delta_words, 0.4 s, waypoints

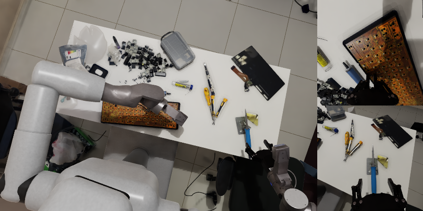R 394 913 -76, -12 74 67, 99 0 17, 69. L -24 995 105, -1 100 4, -57 3 -82, 10. Camera 1024, -1 100 9, 100 1 0

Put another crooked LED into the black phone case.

R right 0 open 1 L down 3 away 1 tipaway 0 close 9
